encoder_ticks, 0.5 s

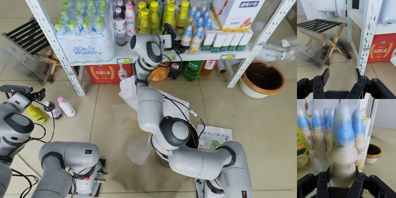R joints -90 -72 86 -84 10 112 73, 665 -141 418, 47 -80 -38, -86 -51 0, 54. L joints 4 -64 66 -169 11 166 57, 332 659 315, 88 2 -48, 1 -100 -2, 66. Camera -173 11 1138, 52 3 -85, 9 -100 2
1021,1229,3028,1092,2161,3322,2881,54,2092,1316,2794,124,2179,3931,2695,66

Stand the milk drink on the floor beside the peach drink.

1339,1219,2939,800,2155,3410,2839,14,2157,1213,2389,177,2134,3554,2441,66
